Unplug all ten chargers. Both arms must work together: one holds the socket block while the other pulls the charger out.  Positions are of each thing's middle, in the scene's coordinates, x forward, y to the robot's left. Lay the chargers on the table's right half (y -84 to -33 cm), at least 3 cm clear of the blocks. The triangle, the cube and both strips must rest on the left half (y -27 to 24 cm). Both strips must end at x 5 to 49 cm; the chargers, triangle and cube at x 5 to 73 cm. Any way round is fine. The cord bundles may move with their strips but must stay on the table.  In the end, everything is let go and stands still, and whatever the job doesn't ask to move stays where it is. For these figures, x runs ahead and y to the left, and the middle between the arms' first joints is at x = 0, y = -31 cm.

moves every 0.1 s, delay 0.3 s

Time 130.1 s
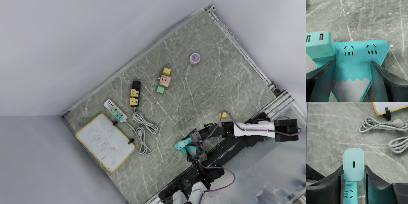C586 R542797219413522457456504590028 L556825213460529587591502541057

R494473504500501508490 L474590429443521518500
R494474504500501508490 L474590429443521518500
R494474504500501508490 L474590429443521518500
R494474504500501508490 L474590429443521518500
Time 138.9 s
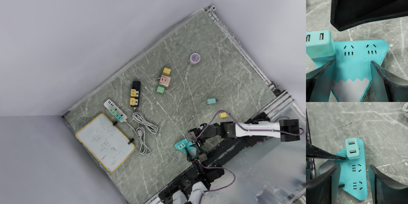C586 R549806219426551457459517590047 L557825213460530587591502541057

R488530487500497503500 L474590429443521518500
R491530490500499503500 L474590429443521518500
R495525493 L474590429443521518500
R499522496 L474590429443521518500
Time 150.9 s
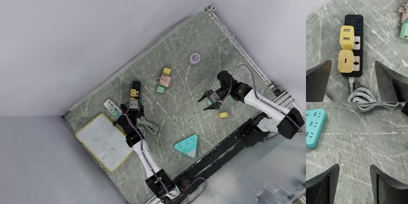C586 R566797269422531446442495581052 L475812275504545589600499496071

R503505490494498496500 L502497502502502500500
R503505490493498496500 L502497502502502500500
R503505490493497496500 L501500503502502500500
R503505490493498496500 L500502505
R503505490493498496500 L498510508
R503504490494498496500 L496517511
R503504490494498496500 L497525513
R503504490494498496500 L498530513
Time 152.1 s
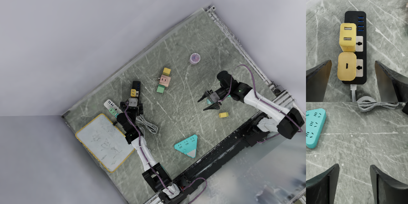C586 R566797269422531446441495581052 L474820278506545589600498495071

R503503493495498497500 L500522511
R502502496496499498500 L499515510503499501500
R501500498 L498504507502499501463
R501499499 L500504504501499500463
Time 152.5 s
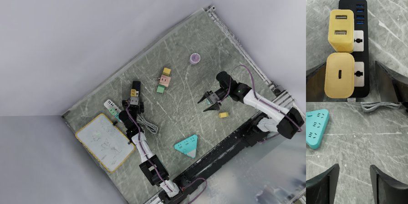C586 R567798267424531444440498580052 L475833281507545589600498493071

L501504501499499499473
L501504500499499499486
L501504500499499499486
L501504500499499499486
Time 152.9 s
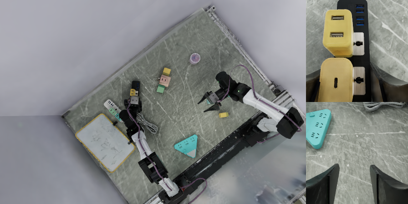C586 R567798266424531443440500580052 L474835284507543590600500492049

L501504500
L501504500
L501504500
L501504500
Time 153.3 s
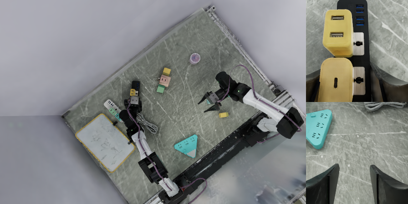C586 R567798266424531442440501580052 L474835284507543590600500492050

R499498501 L502498499
R499498501 L503493498
R499498501 L506479495
R499498501 L509465492
R499498501 L517456485
R499498501 L524447478
R499498501 L534448468502501501490
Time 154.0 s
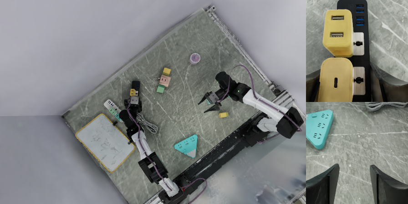C586 R567798266425531442440502580052 L474835283507543590600499493050

R499499501 L540450463505501503490
R499498501 L544457458507502504490
R499499501 L546463457508502504490
R499498501 L545465459509503505490
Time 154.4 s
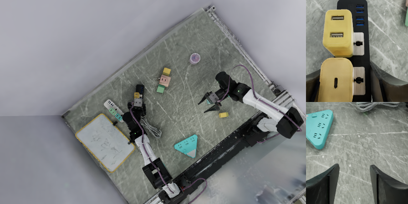C586 R567798266425531442440502580052 L483830275509549587600495492050

R499498501 L544465461510504506490
R499498501 L545464464512511506490
R499499501 L547465466512517505490
R499499501 L550470467512525504490
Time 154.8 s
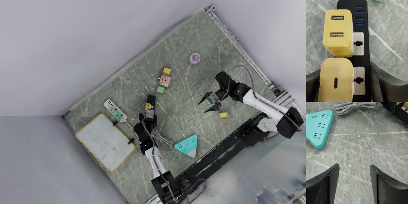C586 R567798266425531442440502580052 L500829259513552584599492489050

R499499501 L556474466511532503490
R499499501 L559482467509537502490
R499499501 L560489467507540501490
R499499501 L556497472506540500490
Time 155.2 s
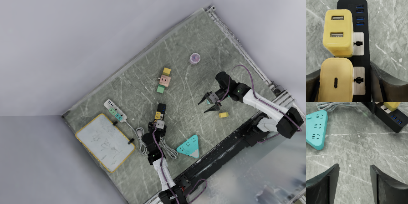C586 R567798266425531442440502580052 L513824248523549584597495477050

R499499501 L553503474505540499490
R494500497 L543508481506534499490
R488501493501499501500 L534512487506528498490
R475505484501497501500 L522515492506519498490
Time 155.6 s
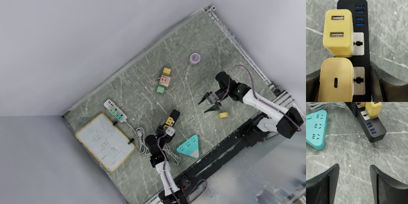C586 R567798266425531442440502580052 L525824241545547576587496450050

R465510476501496500500 L515515495506513497490
R456516471501496499500 L510509498507509497490
R450519471501497498500 L509504500508506497490
R449517475502499499500 L508524478493501498490
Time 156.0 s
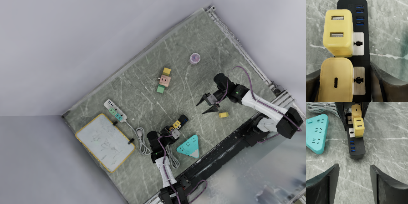C586 R565797264425529440438501578052 L534831237563548561572495430050

R447513479503500500500 L508546456478497499490
R456508487504502501500 L509553446471496499490
R465505493504503502500 L509560438466495499490
R479503500503504501500 L509565430461494499490
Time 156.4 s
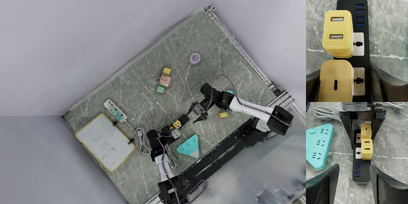C586 R550803249433529431429505571052 L535835238566545561568499427050

R487503504503504501500 L510572422457493500490
R492503506503504501500 L510572422457493500490
R494504505503504501500 L509569423458493500490
R495504505503504500500 L509566425459493501490
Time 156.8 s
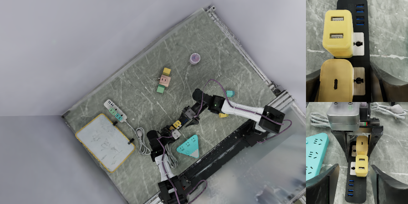C586 R542804245434529430428504569052 L535835238566544561568500427050

R495505505503503500500 L509567425459493501490
R496506505503503499500 L509566425459493501490
R496506504503503500500 L508566425459493501490
R496506504503503500500 L508567425459494501490
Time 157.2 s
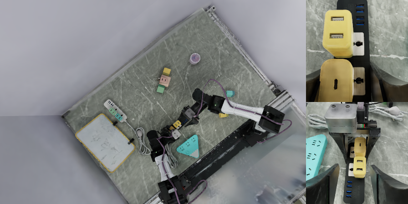C586 R541803245434529431428503570052 L535835238566544561568500427050

R496506504503503499500 L509567425459494501490
R496506504503503499500 L509566425459493501490
R496506504503503499500 L509567425459493501490
R496506504503503499500 L508566425459493501490
R497507504503503499500 L509567425459494501490
R497506504503503499500 L509567425459494501490
R498505502 L509567425459494501490
R499504502 L509567425459494501490
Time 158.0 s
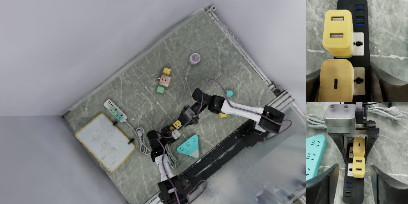C586 R541803246433529431429503570052 L535835238566544561568500427050

R499503501 L509566425459494501490
R499503501 L508566425459494501490
R500503501 L509567425459494501490
R500502500 L509567425459494501490
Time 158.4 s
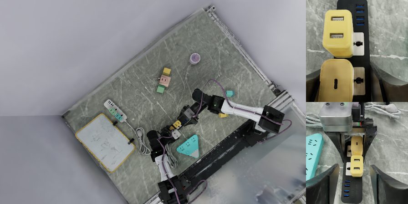C586 R540804246432530433430502572052 L535835238566544561568500427050

R500503500 L509567424458494501490
R500503500 L508566425459494501490
R500503500 L509567424458494501490
R500502500 L509568424458494501490
R500502500 L509567424458494501490
R500502500 L509568423458494501490
R498506499 L509568423458494501490
R497510498 L509568423458494501490
R494519496 L509567424458494501490
R491527494 L509567424458494501490
R490535493 L509568423458494501490
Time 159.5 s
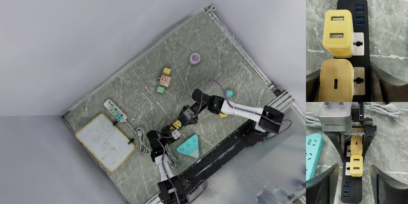C586 R540804246432531433431502572052 L535835238566544561568500427050

R491540493 L509568423458494501490
R493540494 L509568423458494501490
R493537495 L509567424458494501490
R495528496 L509567424458494501490
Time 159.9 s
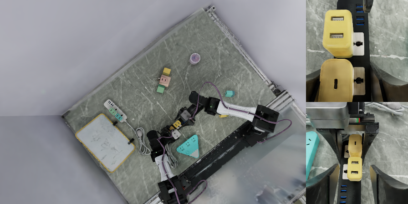C586 R537812244433532433430502571052 L535835238566544561568500427050

R496520497500502503500 L509568423458494501490
R498510499500502503461 L509568423458494501490
R499504500500501502461 L509568423458494501490
R500502501500501501472 L509567424458494501490
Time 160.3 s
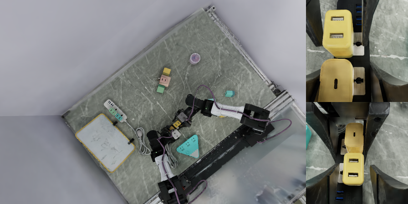C586 R535823242433532433430503571052 L535835238566544561568500427050

R500502501500501501487 L509567424458494501490
R500502501500501501487 L509568423458494501490
R501502501500501501487 L509568423458494501490
R500502501 L509568423458494501490
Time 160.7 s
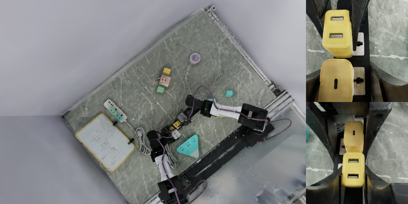C586 R535825242433531433430503572027 L535835238566544561568500427050

R501502501 L509567424458494501490
R500502501 L509567424458494501490
R501502501 L509568423458494501490
R492469503502499512490 L509568423458494501490
R484436505504497522490 L509568423458494501490
R482425507505496526490 L509567423458494501490
R480415508506496530490 L509567423458494501490
R479405507507494534490 L509567424458494501490
R477395507509493537490 L509567424458494501490
R477386507510493541490 L509568423458494501490
R476376508511492545490 L509568423458494501490
R486388514511493542490 L510568423458494500490
R505428518507495527490 L510567423458494501490
R515472516503497512490 L510567424458494501490
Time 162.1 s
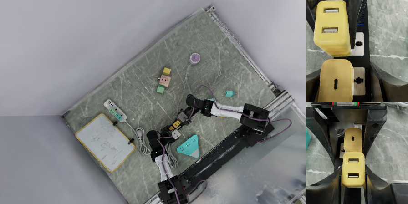C586 R532816242431526432429495571027 L535835238566544561568500427050

R513492512501498505490 L509567424458494501490
R510496503501498503490 L509567424458494501490
R507493500502498504490 L510567423458494501490
R506493501502499504490 L510568423458494501490
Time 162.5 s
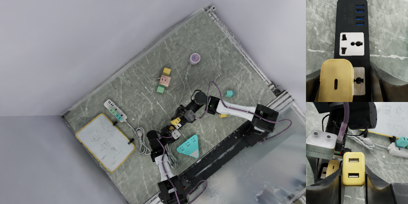C586 R529794247428510431432472567027 L535835238566544561568500427050

R506493501502499504490 L510568423458494501490
R506493501502499503490 L509567424458494501490
R506493501502499503490 L509567424458494501490
R506494501502499503490 L509567424458494501490
R506493501501499503490 L510568423458494501490
R506494501501499503490 L510568423458494501490
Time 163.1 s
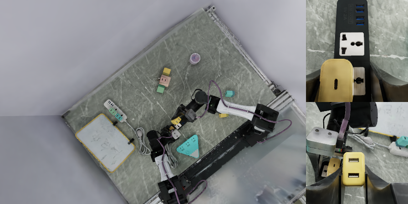C586 R530794247429510431431472567027 L535835238566544561568500427050

R506494501501499503490 L510567423458494501490
R506493501501499503490 L509567424458494501490
R506493501501499503490 L509567424458494501490
R506494501501499503490 L509567424458494501490
R506494501501499503490 L510568423458494501490
R506494501501499503490 L510568423458494501490
R506494501501499503490 L510567423458494501490
R506494501501499503490 L509567424458494501490
R505493501501500503490 L509567424458494501490
R504492502501500503490 L509567424458494501490
R502491503501500503490 L510568423458494501490
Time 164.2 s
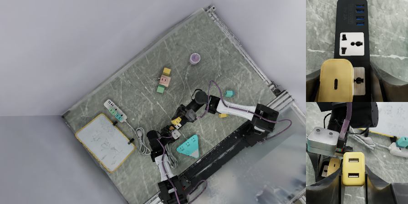C586 R530794247429510430431471566027 L535835238566544561568500427050

R501493503 L510568423458494501490
R501495502 L509567423458494501490
R501495502 L509567424458494501490
R500495502 L509567424458494501490
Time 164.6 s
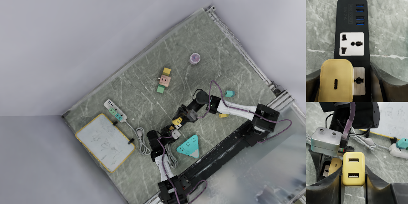C586 R531794247430509429430470565027 L535835238566544561568500427050

R506499508503503496490 L510567423458494501490
R512501513505505492490 L510568423458494501490
R526509527510509480490 L510568423458494501490
R536515538514514470490 L509567424458494501490
R546524548518517461490 L509567425459494501490
